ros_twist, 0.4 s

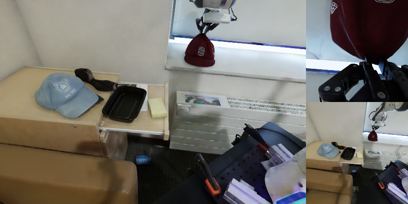R 762 -439 132, 35 -23 -91, 56 83 0, 17. Camera 64 394 418, 63 -45 -63, -54 -84 5

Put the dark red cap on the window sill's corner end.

twist: {linear: {x: 0.001, y: 0.001, z: -0.001}, angular: {x: 0.00, y: 0.00, z: -0.01}}
gripper: {position: 0.000}
